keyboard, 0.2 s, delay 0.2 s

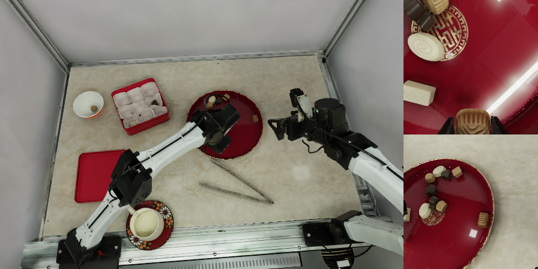R 262 744 378, -44 63 63, 89 20 42, 90. L 55 878 350, 17 97 19, 75 0 -66, 31. Camera 927, 0 92 40, 100 0 0

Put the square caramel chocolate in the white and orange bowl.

L> a21 r5 w17 q2 x4
